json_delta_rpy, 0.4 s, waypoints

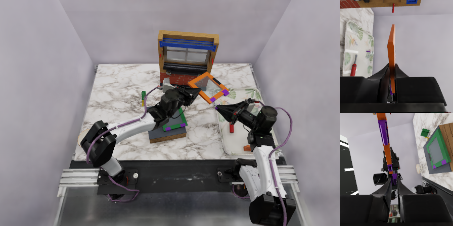R 241 -187 275, 72 69 -9, -16 4 -99, 9. L 330 -93 286, 79 -60 -11, 6 -10 99, 10. Camera -167 47 949, 50 -1 -87, -2 -100 0

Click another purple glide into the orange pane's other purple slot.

{"right": {"position": {"x": 4.9, "y": 2.6, "z": 8.5}, "rotation": {"roll": 0.0, "pitch": -1.3, "yaw": -0.9}, "grip": 0.00}, "left": {"grip": 0.00}}
